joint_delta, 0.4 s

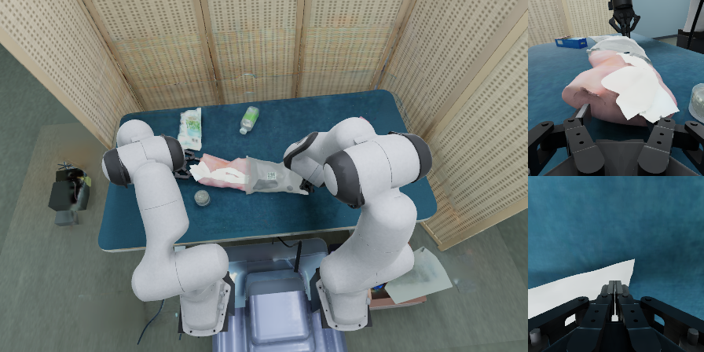R joints 14 11 1 -152 50 160 11, 393 -146 45, 0 27 -96, -100 -2 0, 1. L joints 14 56 18 -94 -62 76 122, 504 303 41, -13 -96 -25, -98 16 -10, 59. Camera -169 15 1194, 47 0 -88, -3 -100 -2

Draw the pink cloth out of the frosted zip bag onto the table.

R500509500502499503501499 L511509502520507487497461
